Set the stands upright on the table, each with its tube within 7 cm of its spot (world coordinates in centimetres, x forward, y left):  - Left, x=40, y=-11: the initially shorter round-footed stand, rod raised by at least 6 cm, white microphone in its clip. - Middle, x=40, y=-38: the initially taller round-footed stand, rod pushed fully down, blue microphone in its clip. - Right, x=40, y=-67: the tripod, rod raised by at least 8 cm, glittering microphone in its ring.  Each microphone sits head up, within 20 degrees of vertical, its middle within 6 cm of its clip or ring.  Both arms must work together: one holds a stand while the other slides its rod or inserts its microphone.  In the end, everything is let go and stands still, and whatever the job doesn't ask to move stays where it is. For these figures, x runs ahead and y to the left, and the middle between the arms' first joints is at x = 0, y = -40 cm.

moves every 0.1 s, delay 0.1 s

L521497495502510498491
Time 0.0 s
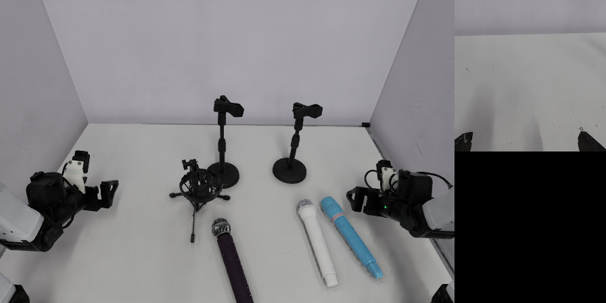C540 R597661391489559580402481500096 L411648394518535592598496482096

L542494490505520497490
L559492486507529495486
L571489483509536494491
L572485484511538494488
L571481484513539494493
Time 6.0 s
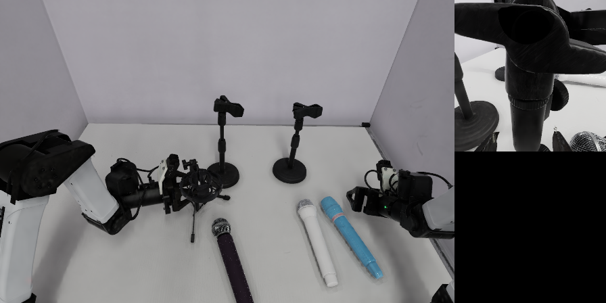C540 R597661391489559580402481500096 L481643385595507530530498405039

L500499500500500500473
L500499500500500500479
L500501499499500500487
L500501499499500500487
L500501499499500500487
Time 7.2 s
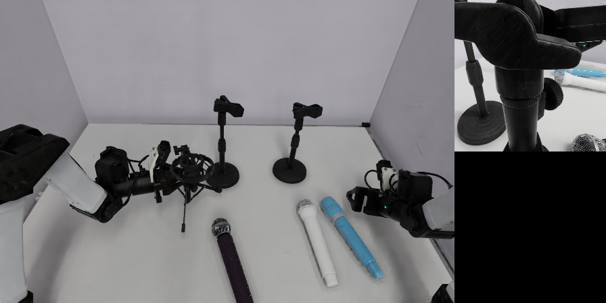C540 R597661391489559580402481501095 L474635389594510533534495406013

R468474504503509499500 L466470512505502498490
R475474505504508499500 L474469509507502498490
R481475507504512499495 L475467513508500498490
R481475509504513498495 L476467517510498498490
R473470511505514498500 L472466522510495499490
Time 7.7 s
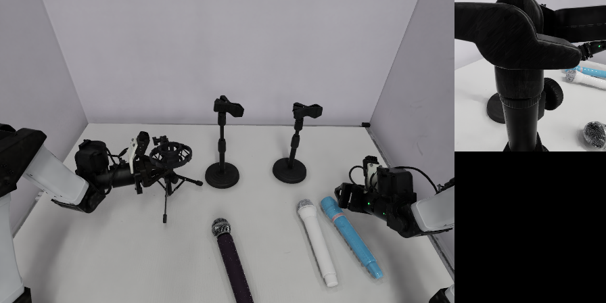C540 R586656390494559581402483505088 L461634394592512538539490409013

R477472510506511499500 L477467520511496499490
R480475510507512498500 L476467523511493499490
R479480509507512498500 L476468526512491499490
R470479511507511497500 L471468532512488500490
R473483511506508498500 L476469529512490500490
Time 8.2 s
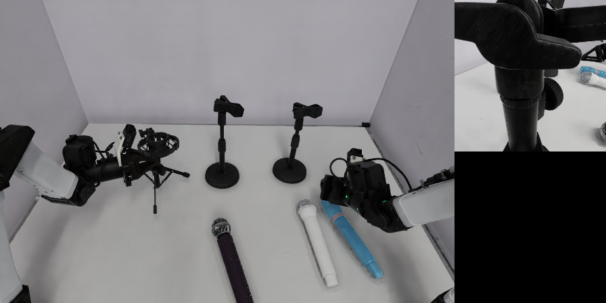C540 R574649392502554584402486511086 L451633402588512547548489413013

R476487510506509497500 L472472532511488500490
R475490509506510496495 L472476533510488500490
R466489509507509496495 L469479537509486500490
R470489508507507497500 L474482532508488500490
R473488508507508497500 L472487533507488501490
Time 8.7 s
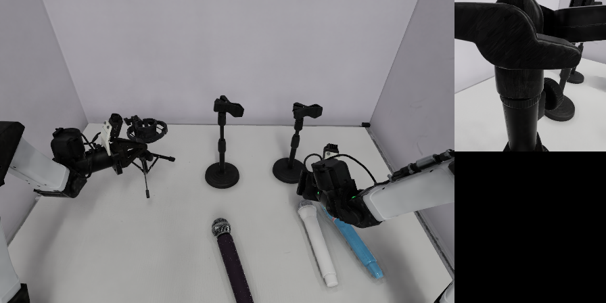C540 R559646395507549587402489515082 L440629412579510560561493421013

R474488509507510496500 L472489533506488501490
R464487510508509496500 L467489538507487501490
R470489507507507497500 L472487532507489501490
R473490505506508496500 L471488532507489501490
R474490506506509495500 L472489533507490501490
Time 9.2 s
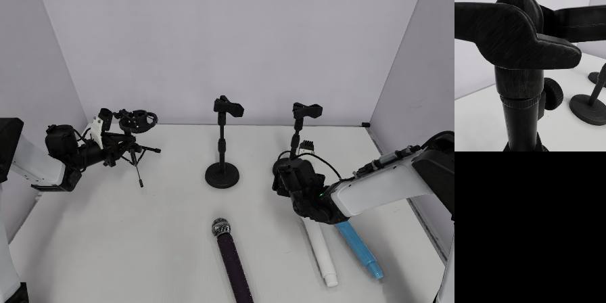C540 R546644397513542590402491518082 L429632423569512571572494431013

R465488508507509495500 L468489538507489501490
R471491504506507496500 L472488532507491501490
R473492503506507495495 L470489531507490501490
R474492503506508494495 L471488532507491501490
R465490506507508494500 L468489537508490501490
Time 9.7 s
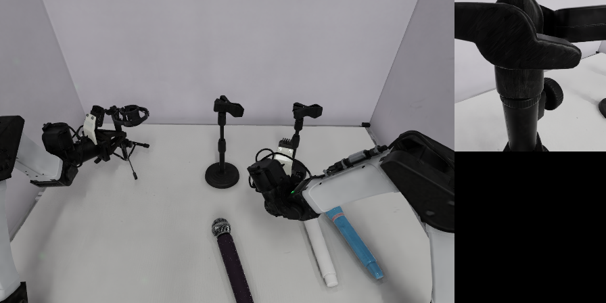C540 R533642400519536591403493523079 L419635433560513579580494440013

R471491503506506495500 L473487531508491501490
R471492502506506494500 L477489525507492501490
R472492504506507493500 L482490520507494501490
R463491507508508493500 L483490521508495502490
R473493503506506494500 L486487518508496502490
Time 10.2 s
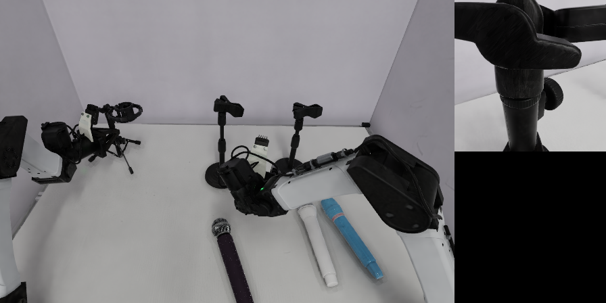C540 R519640403524528593404494527077 L411639441553513584585493448013

R474495503506506493500 L489488513509497502490
R474494505507506492500 L493490509509498502490
R466492510509506492500 L496494507508499502490
R473495505506504492500 L496494507508499502490
R477495503506504492500 L496496506506499501490
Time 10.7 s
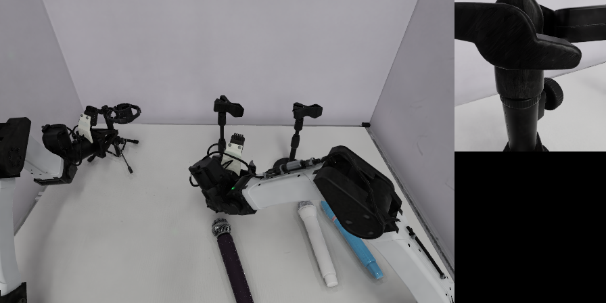C540 R505640407529519594405495530077 L409641444551511585586495449013

R480491504506504493500 L496498506505499501490
R480488506507504495500 L497500505504499501490
R482491504506503495500 L497501505504499501490
R485492501505503495500 L497501504503499501490
R486492500504502496500 L497502504
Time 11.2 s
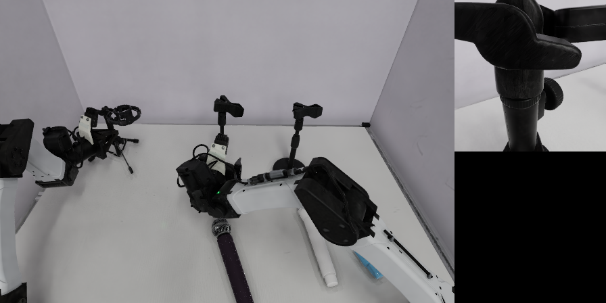C540 R497640410532512594405499532077 L409642444551508586586497449013

R487492500504502497500 L497502504
R488492500503502497500 L497503504
R488493500503502497500 L497504504
R488495500503502497500 L497505504
R491496498502501497500 L497505504
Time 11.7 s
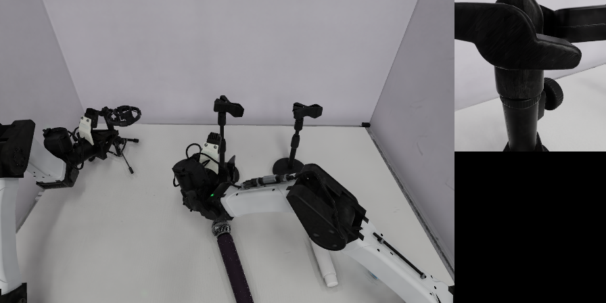C540 R494639412533507594406499533077 L409642444551507586586498449013

R493496497 L497505503
R496496496 L497505503
R496495496 L497505503
R496496496 L497505503
R496496496 L498504501
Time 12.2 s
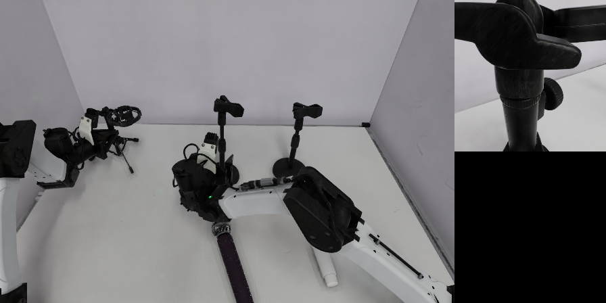C540 R493639412533506594406501533077 L408642445551506586586499449013

R496497497 L498504500
R497498498 L498504500
L498504500
R501502501 L499504500
L499504500
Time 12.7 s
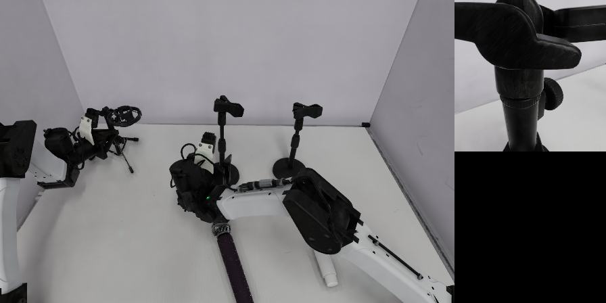C540 R492638411533505594406501533077 L408642445551506586586500449013

L499504500
L499504500
L499504499
L499503499
L499504499
L499503499
L499503499
L499503499
L499503499
L499503499
L500503499
L500503499
L500503499
L500503499
R503500509 L500502500499500500537
R506501518 L500500500499500500537
R508501526 L499498498499500500540
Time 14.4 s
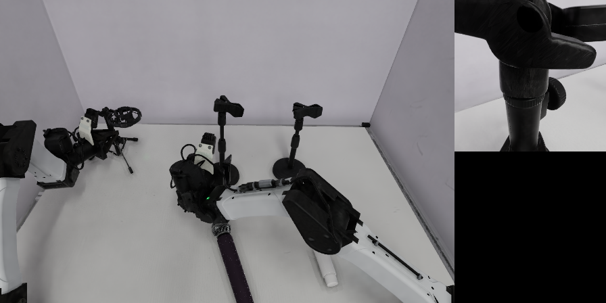C540 R492638411533505594406501533077 L407646445550510586587495450048

R512503533 L502485498505501501527
R514503535 L499478489507502502528
R511503531 L496468485510502503516
R506502523 L495461486512502503500
R501501512 L497451488514503504500
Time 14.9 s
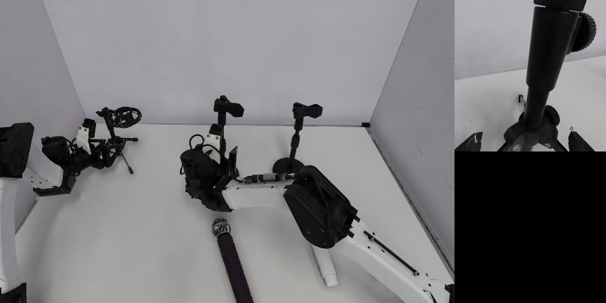C540 R497638422536505593407500536077 L404652440548517586588489454079

R498501505 L500448490516504504500
R498501502 L502445491517505505500
R498501502 L504443494518506505500
R498501502 L506441495519506505500
R499500502 L507442496519506505500
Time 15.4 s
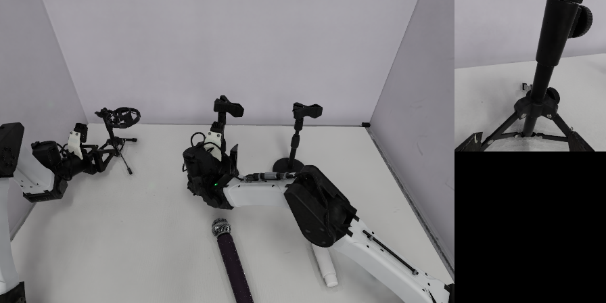C540 R497639424535505594406500535077 L400653435546520587589486456079

L507443495519506505500
L506443496519506506500
L506443498520506506500
L508443501520506506500
L509445503520506506500
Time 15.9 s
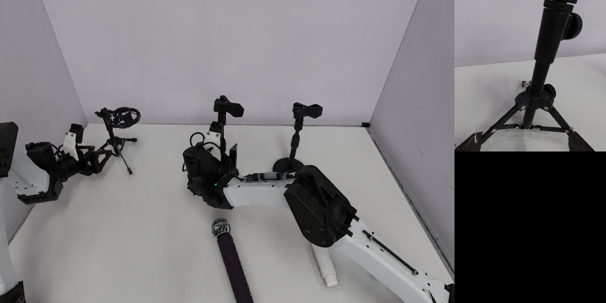C540 R496639424533506594406501533077 L398651432546520586589485456079

L510446503519506506500
L510446503519506506500
L510446503519506506500
L509450503518505506500
L507461503515504505500
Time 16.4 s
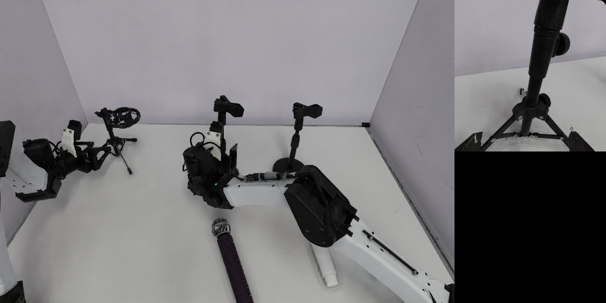C540 R496639424533506594406501533077 L399646433548515586588489453079

L504477502511502504500
L502491502506501503500
L501498502503500501500
L500501502
L500503502
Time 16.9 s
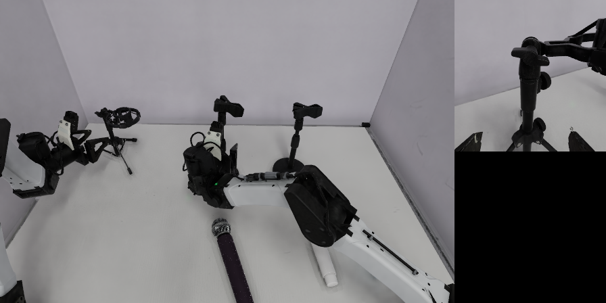C540 R497639424534506594406501533077 L400637433550507586587498450079

L500504502
L500505502
L500505502
L500506501
L500507501
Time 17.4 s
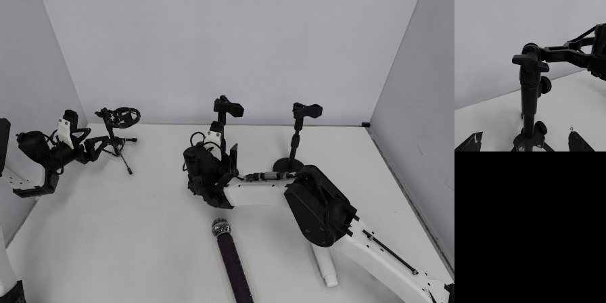C540 R497639424534506594406501533077 L400636433550506586587500450079

L500507500
L500507500
L500507500
L500505500
L500503500
hold
